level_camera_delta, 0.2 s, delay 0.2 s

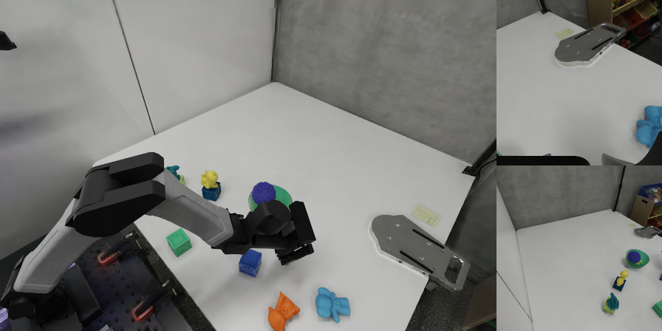R 145 624 344, 83 50 25, 17 19 -97, 58. Camera 741, 1 69 73, 100 -1 0

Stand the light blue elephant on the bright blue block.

R533536433481523507501
